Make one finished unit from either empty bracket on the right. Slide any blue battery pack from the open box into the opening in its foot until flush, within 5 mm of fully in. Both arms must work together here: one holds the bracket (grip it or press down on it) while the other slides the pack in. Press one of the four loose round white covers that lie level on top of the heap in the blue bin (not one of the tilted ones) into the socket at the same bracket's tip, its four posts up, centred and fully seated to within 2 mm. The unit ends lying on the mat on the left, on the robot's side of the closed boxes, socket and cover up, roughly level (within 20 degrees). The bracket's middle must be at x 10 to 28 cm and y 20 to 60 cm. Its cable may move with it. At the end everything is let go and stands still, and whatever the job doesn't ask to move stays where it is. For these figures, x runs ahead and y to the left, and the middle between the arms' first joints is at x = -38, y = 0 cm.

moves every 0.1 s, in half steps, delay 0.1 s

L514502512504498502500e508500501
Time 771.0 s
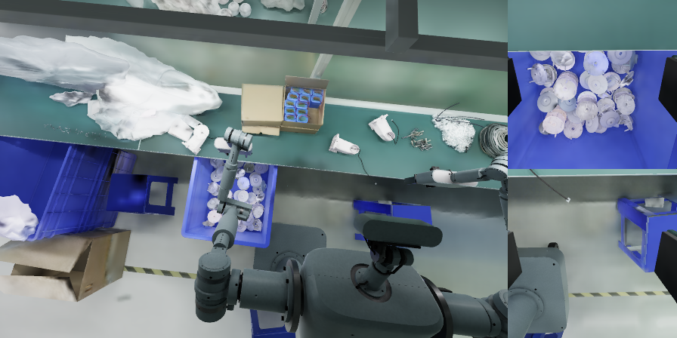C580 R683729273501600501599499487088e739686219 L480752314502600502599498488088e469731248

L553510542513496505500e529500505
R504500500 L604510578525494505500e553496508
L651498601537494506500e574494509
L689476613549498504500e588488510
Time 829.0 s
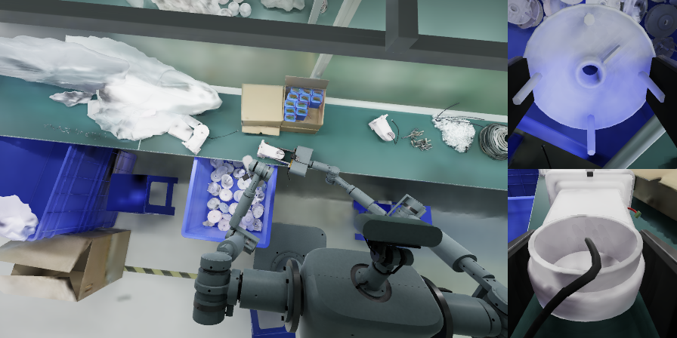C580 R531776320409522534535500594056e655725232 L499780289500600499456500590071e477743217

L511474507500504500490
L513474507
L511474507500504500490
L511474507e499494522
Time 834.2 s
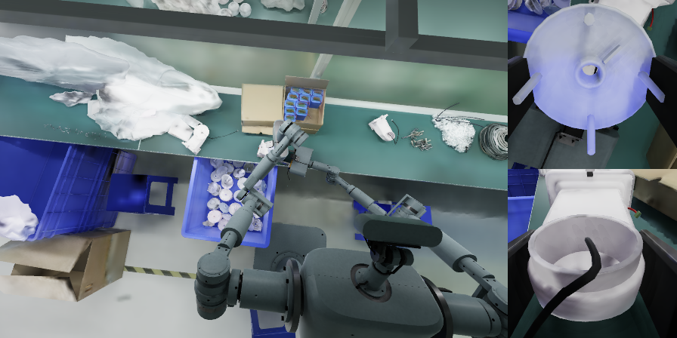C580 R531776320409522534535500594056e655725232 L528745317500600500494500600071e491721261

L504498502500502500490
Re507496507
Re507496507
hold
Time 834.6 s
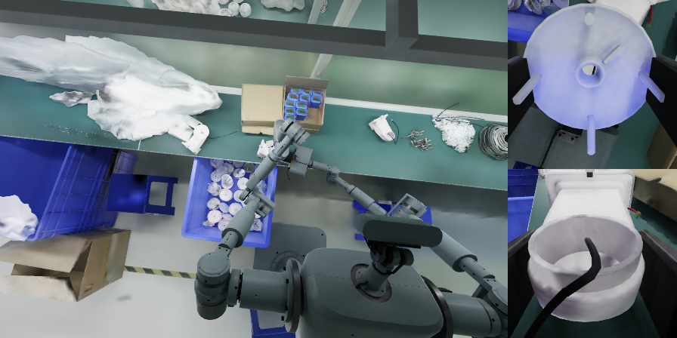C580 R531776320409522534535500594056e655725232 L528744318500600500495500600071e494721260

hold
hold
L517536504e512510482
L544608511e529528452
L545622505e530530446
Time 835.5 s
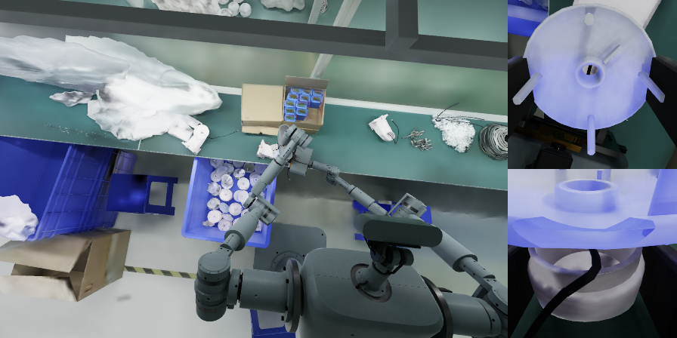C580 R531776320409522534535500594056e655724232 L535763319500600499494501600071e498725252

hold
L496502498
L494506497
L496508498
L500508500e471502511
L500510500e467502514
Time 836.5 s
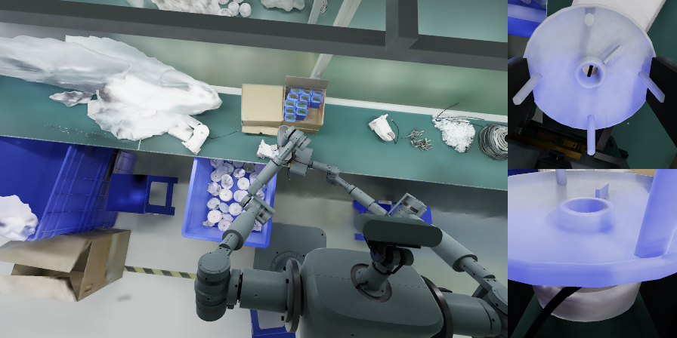C580 R531776320409522534535500594056e655724232 L535765319501600500494500600071e494726253

L498504500e479500511
L496504500
L500506500
L500506500
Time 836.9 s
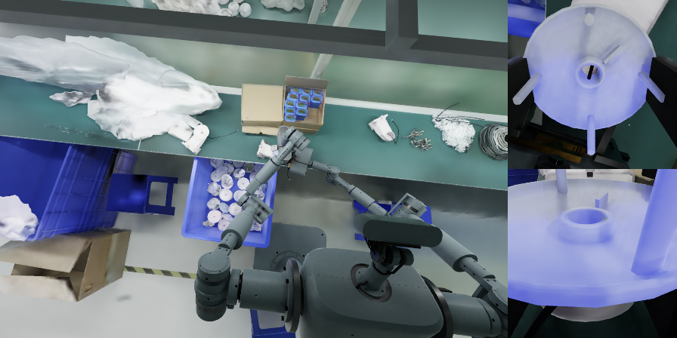C580 R531776320409522534535500594056e655724232 L535766319501600500495500600071e491726254

L498504500
L498504500e487500506
L500504500e485500506
L498506500
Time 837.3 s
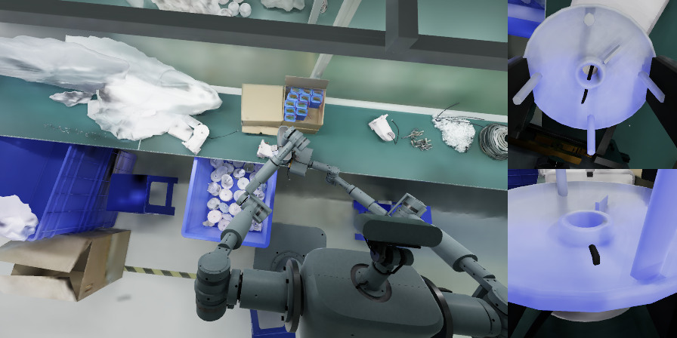C580 R531776320409522534535500594056e656724232 L535766319500600500495500600071e490726255

L498506500
L500506500
L500504502
hold
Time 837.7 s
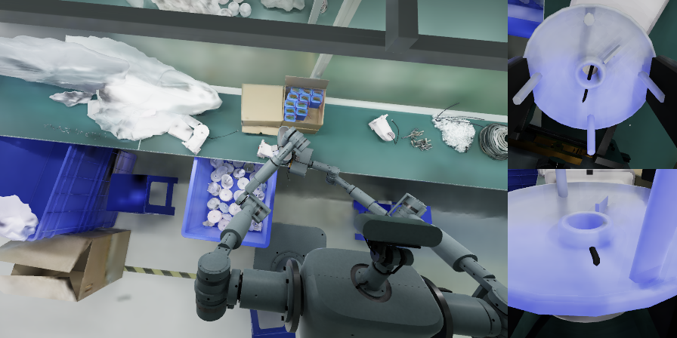C580 R532776320409522535536501593056e656724232 L536767319500600500495500600071e490726255

hold
hold
hold
hold
R500500500500500498533 L498502500500500500518
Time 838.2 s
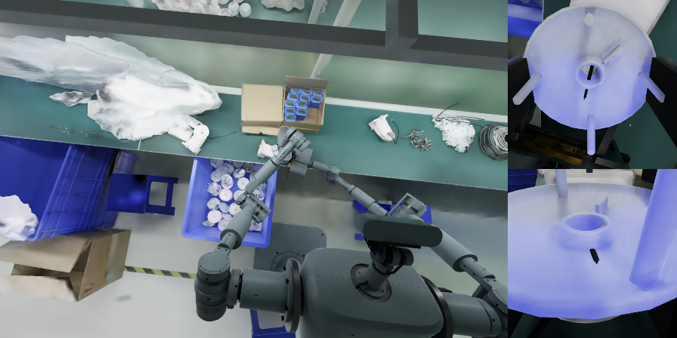C580 R532777320409522535536501593056e656724232 L536767319501600500495500600071e490726255

R500500500500500498533 L498502500500500500518
R500498498500500500524 L498500500500500500507
R502500500
hold
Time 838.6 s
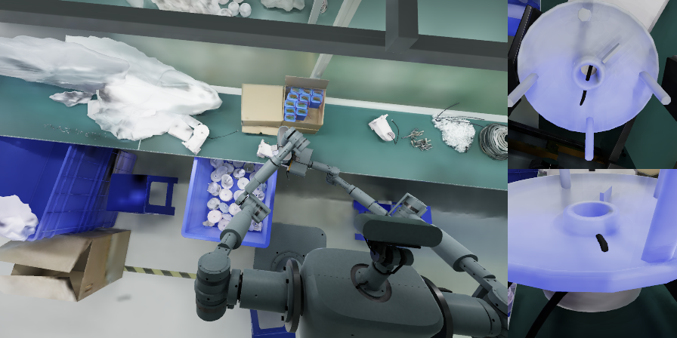C580 R531777320409523534535500594088e658725232 L535767319501600500495500600088e489726255

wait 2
R537476488 L500468500
R571450473 L500434500
R585442466 L500424502
R589444467 L504422504
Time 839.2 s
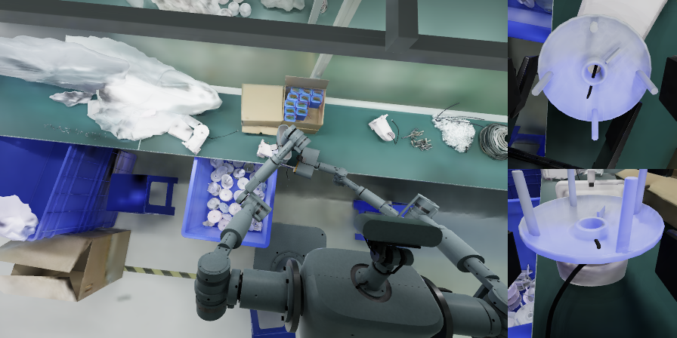C580 R543768315409523535536501593088e673724231 L534758318499600499495501600088e491723257

R552470482 L504454502
R516494496 L502488502
hold
hold
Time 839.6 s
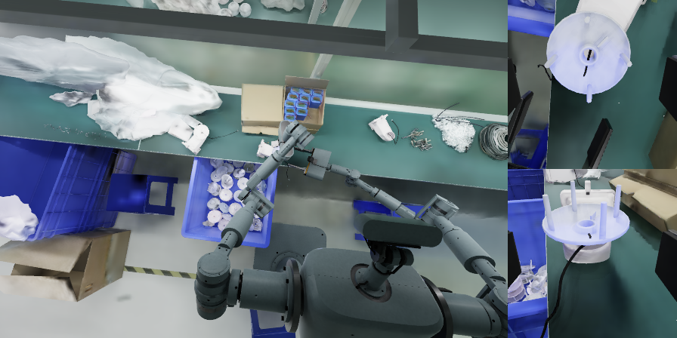C580 R551765314410524535536500593088e685722231 L535751319500600501495499600088e493721260

hold
hold
hold
hold
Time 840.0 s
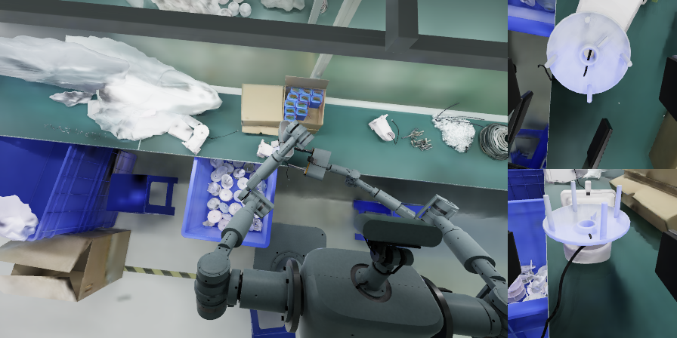C580 R551765314410524535536500593088e685722231 L535751319500600501495499600088e493721260

hold
hold
hold
hold
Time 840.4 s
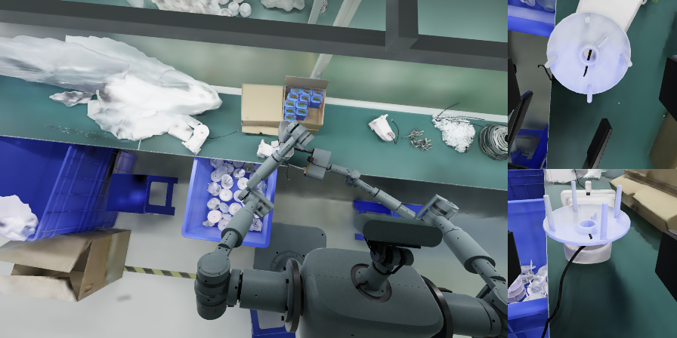C580 R551765314410524535536500593088e685722231 L535751319500600501495499600088e493721260

hold
hold
hold
hold
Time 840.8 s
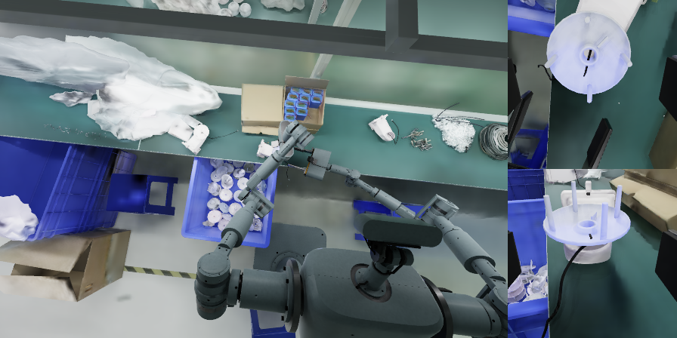C580 R551765314410524535536500593088e685722231 L535751319500600501495499600088e493721260

done
